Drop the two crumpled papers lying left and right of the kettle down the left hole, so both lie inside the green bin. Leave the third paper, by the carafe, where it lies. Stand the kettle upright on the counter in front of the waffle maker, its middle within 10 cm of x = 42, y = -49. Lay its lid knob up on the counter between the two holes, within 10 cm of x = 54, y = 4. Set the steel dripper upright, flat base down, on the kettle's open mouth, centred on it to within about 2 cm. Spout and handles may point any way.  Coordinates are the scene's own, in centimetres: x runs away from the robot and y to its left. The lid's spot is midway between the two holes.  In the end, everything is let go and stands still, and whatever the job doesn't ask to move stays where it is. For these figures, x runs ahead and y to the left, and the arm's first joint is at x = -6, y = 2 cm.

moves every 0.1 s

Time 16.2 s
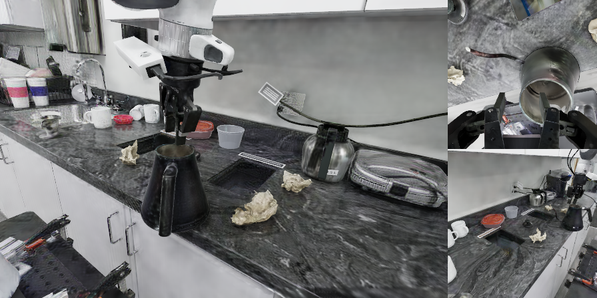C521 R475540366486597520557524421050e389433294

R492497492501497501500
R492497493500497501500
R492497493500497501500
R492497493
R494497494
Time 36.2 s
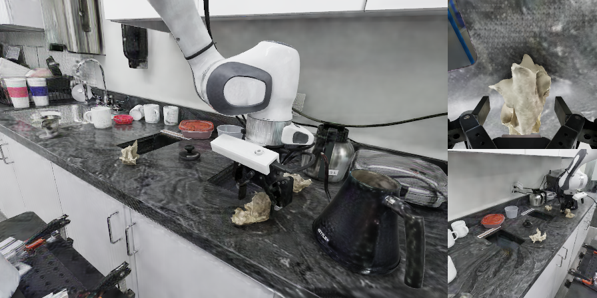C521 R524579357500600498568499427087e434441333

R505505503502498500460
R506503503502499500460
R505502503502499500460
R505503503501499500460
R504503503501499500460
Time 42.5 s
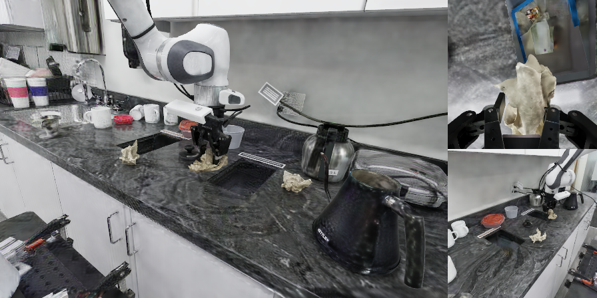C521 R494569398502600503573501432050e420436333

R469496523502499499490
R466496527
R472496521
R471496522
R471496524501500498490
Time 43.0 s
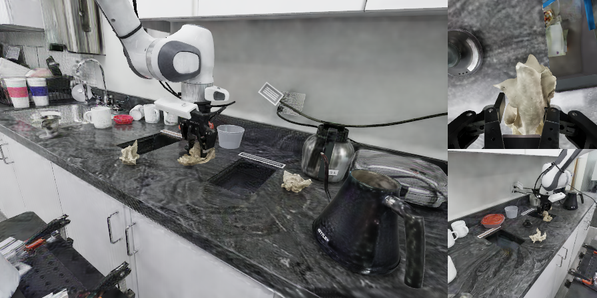C521 R484569409503600504574501433050e418436335

R468495529
R474496522
R474496524502500499490
R475496526
R472497531501500499490
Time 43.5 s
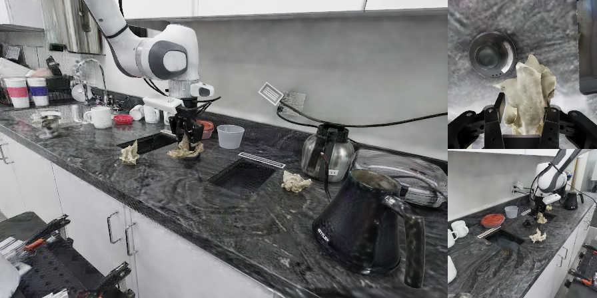C521 R474568419504600506575501434050e416436337

R477498525
R476500527501500499490
R476502529
R473502533501500499490
R479502526
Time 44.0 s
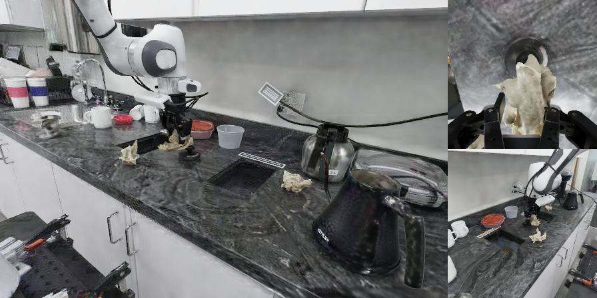C521 R464568430505600508576501435050e414436340

R478504528
R477505530500500499490
R474505534500499499490
R479505527
R477506528
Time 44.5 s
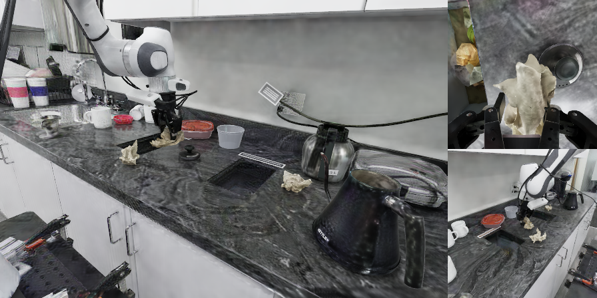C521 R454569441506599509577501437050e413439345

R477507530501500499490
R473507534
R479506527
R477507528
R477508530500500499490
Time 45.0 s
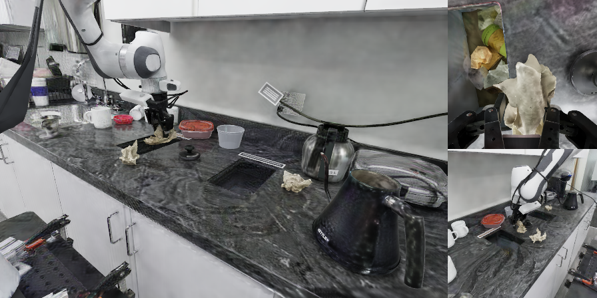C521 R445571452506599510578501437050e412441351

R474509535
R479508527
R478509528500500500490
R479509527
R480508527500500499490
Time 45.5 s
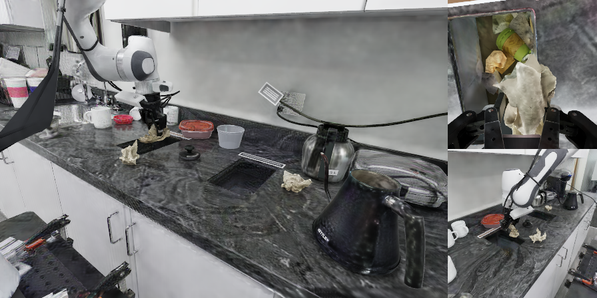C521 R437573463507599512579502438050e411445358

R482507523
R484507519
R487507515
R490506512
R492506510
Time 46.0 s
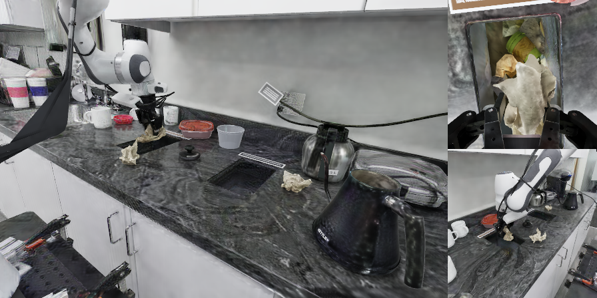C521 R431576470508599513579502439050e410449363

R493505507
R495506504
R497507501
R498509499
R498508498
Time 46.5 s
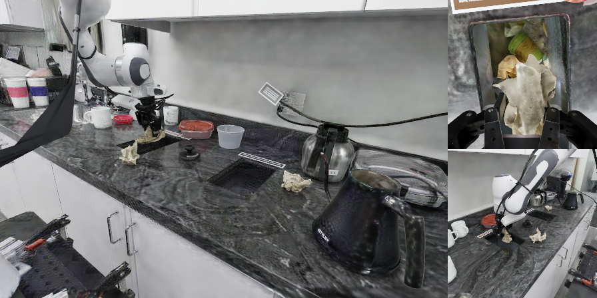C521 R430578471508599512579501439050e409451365

R498506499499500500538
R498503499499500500538
R498501500500500500538
R498500500500500500531
R498500500500500500521
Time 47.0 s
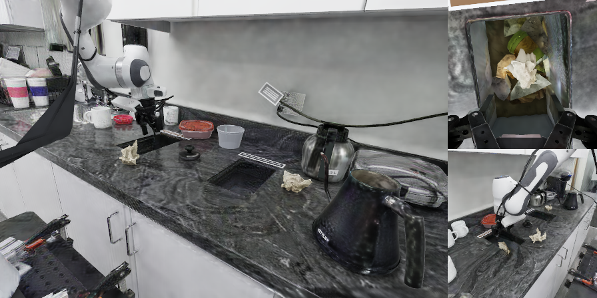C521 R430579471508599512579501439077e410451366

R498500500500501500512
hold
hold
hold
hold
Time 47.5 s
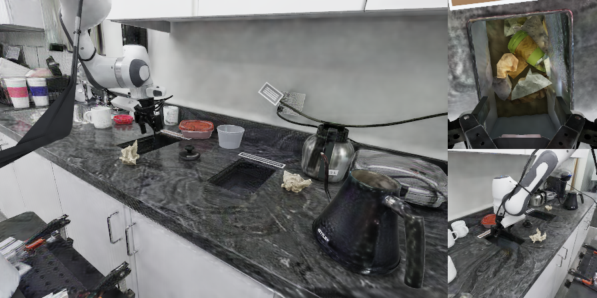C521 R430579471508599512579501439088e409451366

hold
hold
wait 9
R500489491499494500500
R500479482498488501500
R499468469497482501500
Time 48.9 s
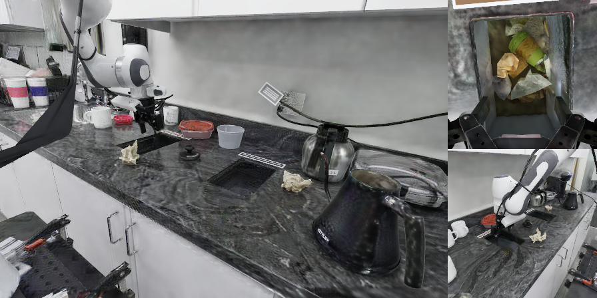C521 R430578471507599512582501443088e410450364

R499459456495477501500
R497459446495476501500
R495462441495475501500
R493472449496481502500
R493479447496481502500
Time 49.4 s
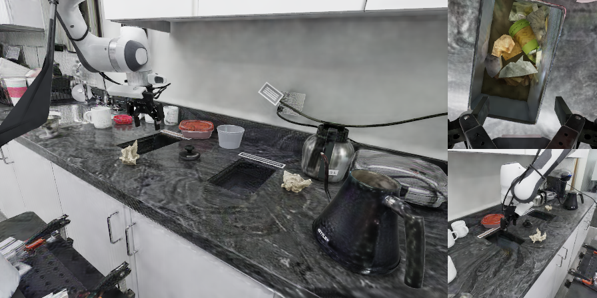C521 R431567458505599509594498466088e410441352

R492484445496480502500
R493488452496483502500
R494490448496482502500
R494491446496480502500
R494493452497483503500
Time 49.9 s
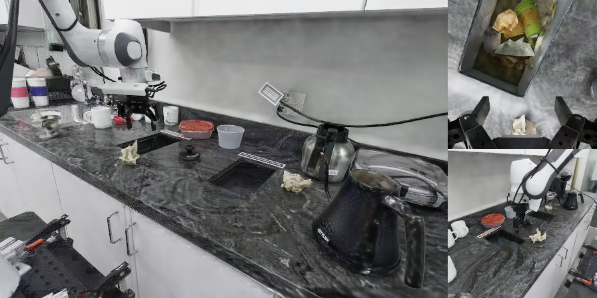C521 R430564443504600505599497488088e408436342

R494493450497483503500
R493493452497483503500
R493493453497483502500
R494493458498485502500
R494493463499488502500
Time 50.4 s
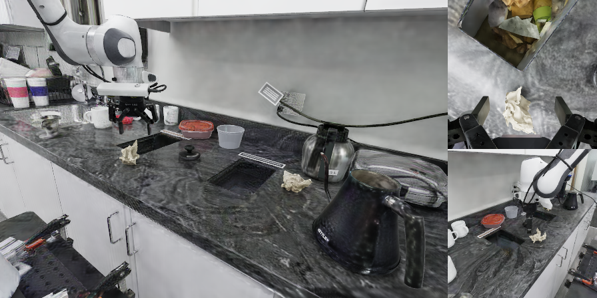C521 R429564430502600502600498507088e405433333

R494493468499490502500
R495494473499492502500
R496494477499493503500
R496494480499494503500
R497494481500495503500
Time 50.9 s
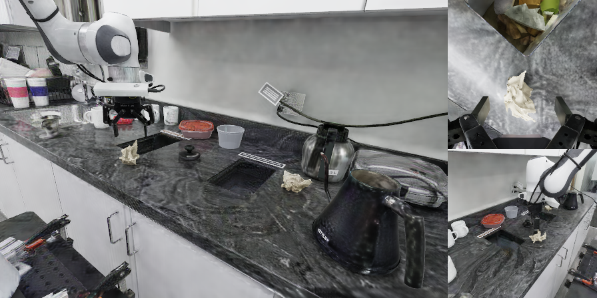C521 R429564423502600500599498516088e404432328

R497494482500495502500
R497495482500495502500
R497495485500496502500
R497495488500497502500
R498495491
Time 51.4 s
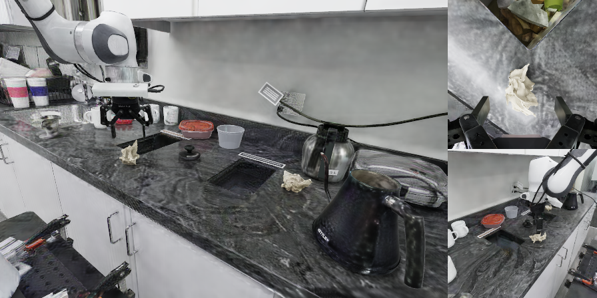C521 R428564420502600500598498520088e403431326

R498495492
R498495493
R498495493
R498495493
R499496495
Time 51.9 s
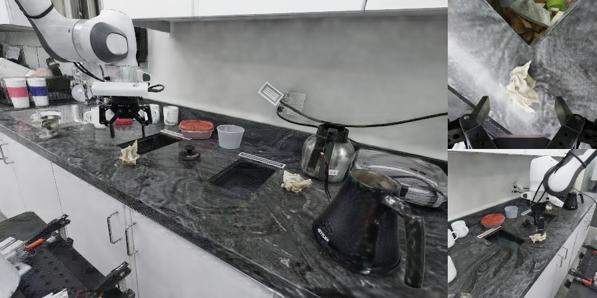C521 R428563419501600500598499521088e402431325

R499497497
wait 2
R499501502
R499502502
R499502502
R499502502
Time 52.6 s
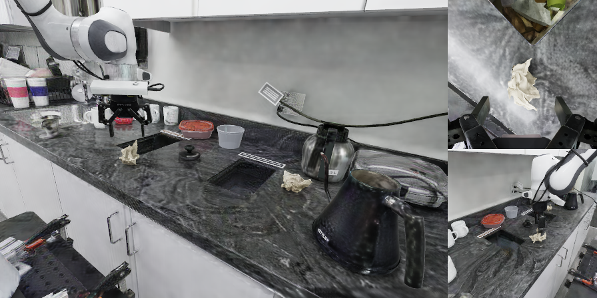C521 R428562418500600500598500522088e402431323

R499502502
R500502502
R500502501
R501502502
R500501502
R500500502
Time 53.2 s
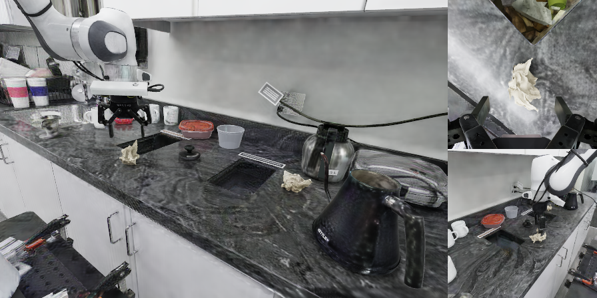C521 R428563418500600500598500522088e402431323

R500500502
R501499503
R501499503
R501499502
hold
hold
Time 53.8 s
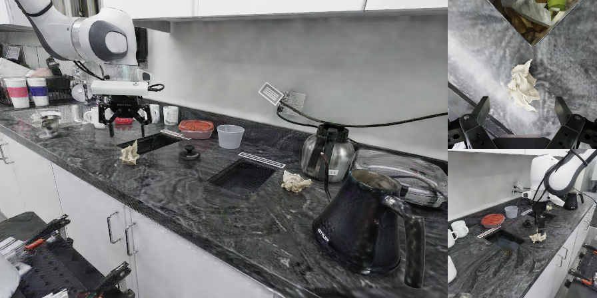C521 R428563418500600500598500522088e402431324

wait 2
R500509500
R500518500
R500529500
R500538501
R500538500
R501534499
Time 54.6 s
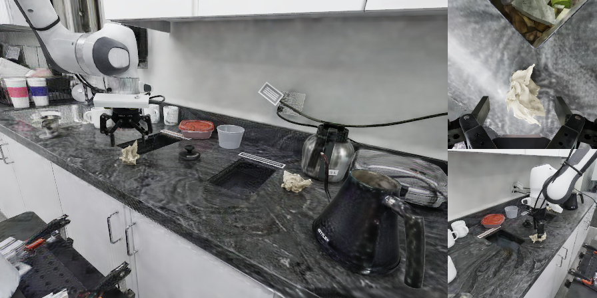C521 R428572419499600499598501521088e405432331

R501525499
R502518499
R502512499
R503509499
R503505498501500498460
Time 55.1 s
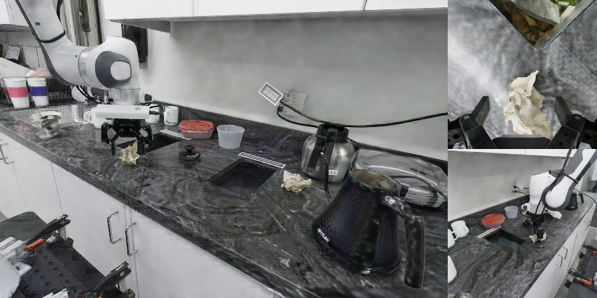C521 R427578419498600499598502521088e407434336

R503503498501500498460
R503501498501500498460
R503501498501500498460
R503501498501500498460
R503501498501499498460
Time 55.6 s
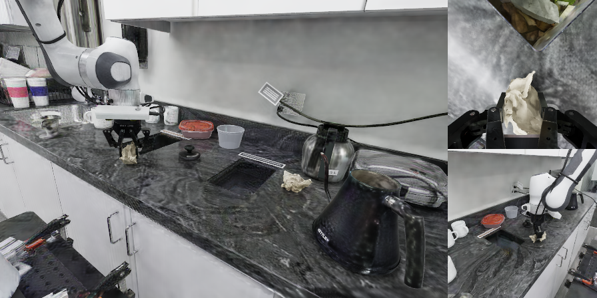C521 R427579419499600499598501521044e407434336

R502501498501499498460
R502501497501500499460
R501500497501500500460
R501500497500500500460
R501500497
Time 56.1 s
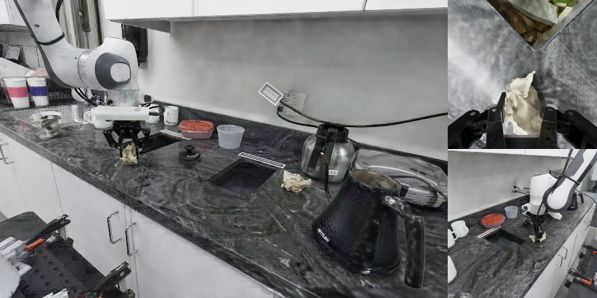C521 R428579419500600500598500521044e407434336

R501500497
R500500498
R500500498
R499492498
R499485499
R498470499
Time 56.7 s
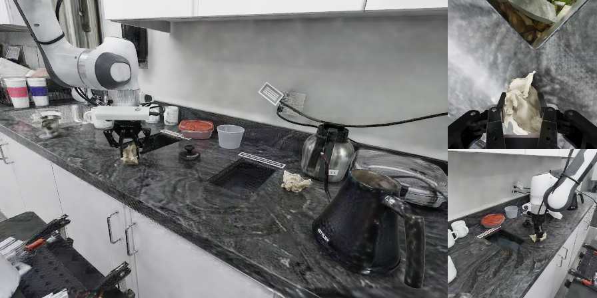C521 R429578418500600500598500520044e407434335

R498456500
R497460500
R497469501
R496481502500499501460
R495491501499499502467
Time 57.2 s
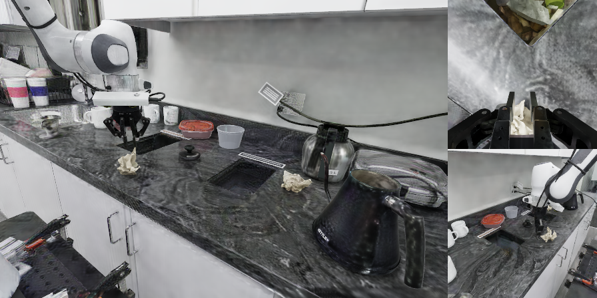C521 R429569418502600501598498520020e404432328

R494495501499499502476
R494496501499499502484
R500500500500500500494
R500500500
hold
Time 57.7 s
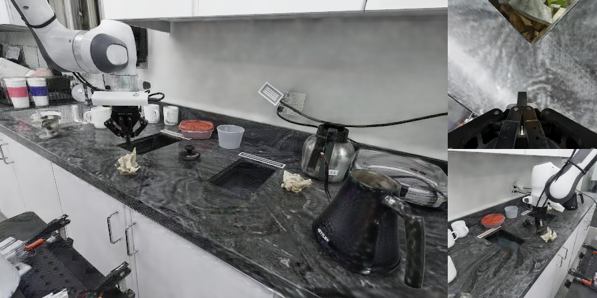C521 R429569418501600500598499520000e404432327

hold
hold
hold
R502497494500500500540
R504495487500500500540
R505492482500495500540
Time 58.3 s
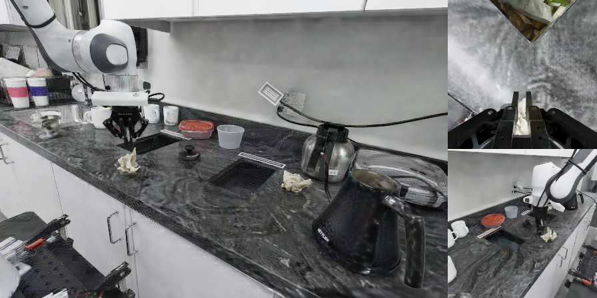C521 R429569416501600500598499521017e403431326

R506490478500490500540
R507487472500491501540
R507484468500494501540
R508483464500490501540
R508482463501484501538
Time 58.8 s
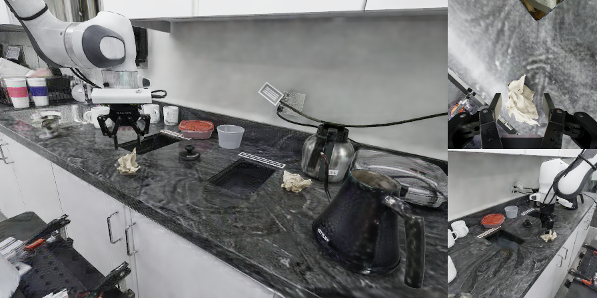C521 R432566407501600499595499532065e401430318

R505492473501486502528
R502501483501491502519
R499516492501496502509
R498528498
R499534502
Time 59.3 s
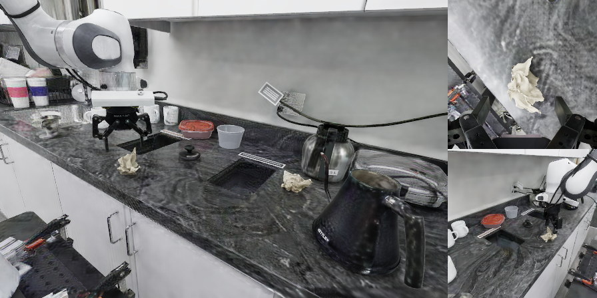C521 R433567400501600499591499540088e399430313

R500537504
R500533506
R501528507
R502520507
R502515507
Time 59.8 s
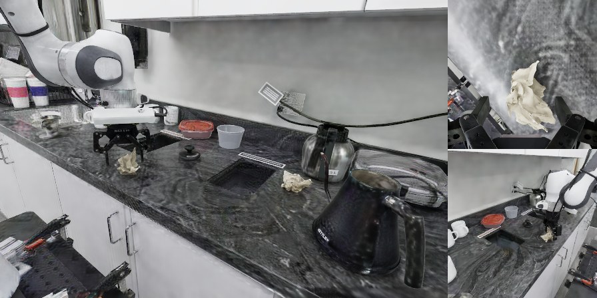C521 R432577399500600499591500541088e403431321

R502510507501499500460
R502506507502499500460
R502504507502499500460
R502503507502499500460
R502503507501499500460
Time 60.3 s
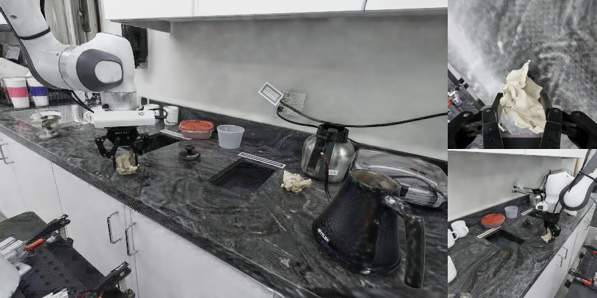C521 R432578400500600499591500541050e403431323

R502503507501500500460
R502503506501500500460
R501503505501500500460
R501503504500500500460
R500503502500500501460
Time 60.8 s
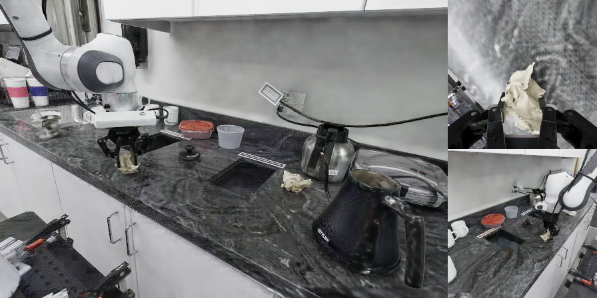C521 R433578401501600500591499541043e404431324

R500503501
R499503500
R499503500
R499503499
R499495499
R499488499
R499473499
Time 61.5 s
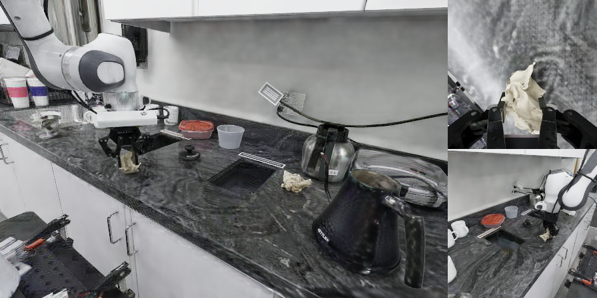C521 R433578402500600501591499541043e404431323

R498458498
R497461497
R496468495
R495480493
R495489492
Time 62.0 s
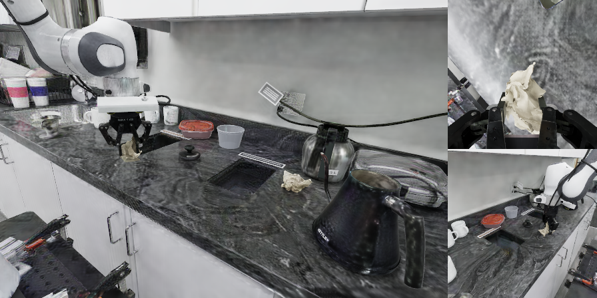C521 R434569403501600501591499541043e401430317

R495493491
R495494491
R496494493
R497494495
R498496497
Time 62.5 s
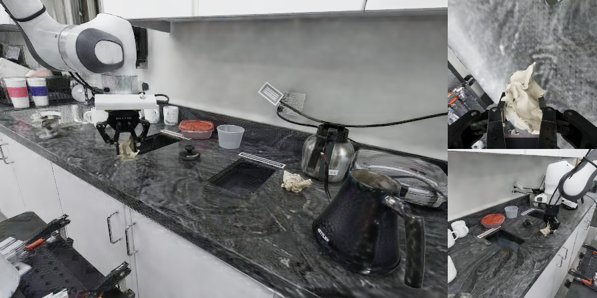C521 R433568402500600500591500541043e400430315

R499498498
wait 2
R501502501
R501502501
R501502502
R501502502
R501502502
R501502502
R501502502
R501501502
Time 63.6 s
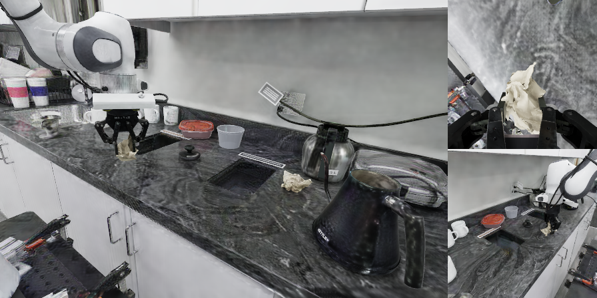C521 R432568401500600500591500541043e400430314

R501501502
R501500502
R502500503
R502499503
R501500502
hold
